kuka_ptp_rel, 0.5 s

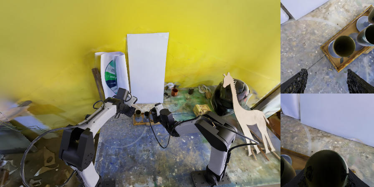R joints 35 110 46 40 13 6, 421 -64 83, 85 32 -42, 35 -94 0, 39. L joints -23 103 82 -40 8 13, 402 110 147, 39 -32 -87, -63 -78 0, 56. Camera -59 71 810, 68 -5 -73, -9 -100 -2

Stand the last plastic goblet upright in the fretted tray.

R: PTP_REL {A1 0.06, A2 0.08, A3 0.07, A4 -0.03, A5 0.06, A6 0.03}
R: GRIP(32.9)
